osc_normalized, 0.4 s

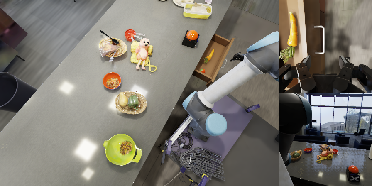R -59 -628 4, 31 -1 -95, -95 3 -31, 60. Camera 321 271 1048, 15 -26 -95, -87 -50 0

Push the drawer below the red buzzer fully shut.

[-0.071, -0.114, -0.553, 0.000, -0.188, 0.005, -0.42]
